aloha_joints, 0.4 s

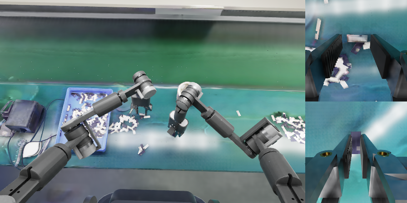R joints -40 86 39 -83 43 111 -83, 432 -105 38, 0 1 -100, 67 74 0, 10. L joints -140 -106 151 -57 -36 96 -54, 549 65 33, -1 0 -100, -8 -100 0, 40. Camera 20 2 1193, 45 1 -89, 3 -100 1
[-2.448, -1.841, 2.629, -0.999, -0.635, 1.682, -0.949, 0.53, -0.693, 1.504, 0.680, -1.446, 0.745, 1.945, -1.446, 0.14]

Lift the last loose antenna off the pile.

[-2.442, -1.838, 2.626, -0.998, -0.634, 1.672, -0.945, 0.55, -0.699, 1.502, 0.680, -1.440, 0.744, 1.937, -1.451, 0.00]
